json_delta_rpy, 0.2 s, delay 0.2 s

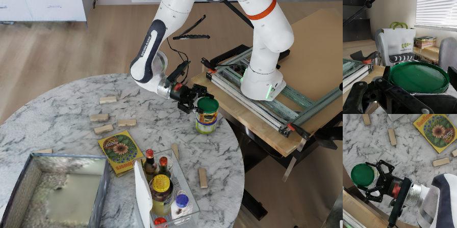R 323 13 135, -34 94 0, 94 34 0, 89. Camera 984 607 1018, -42 -54 -73, -78 62 0

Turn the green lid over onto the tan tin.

{"arm": {"position": {"x": -0.4, "y": 0.8, "z": 0.7}, "rotation": {"roll": -0.3, "pitch": -0.1, "yaw": -0.1}, "grip": 0.95}}
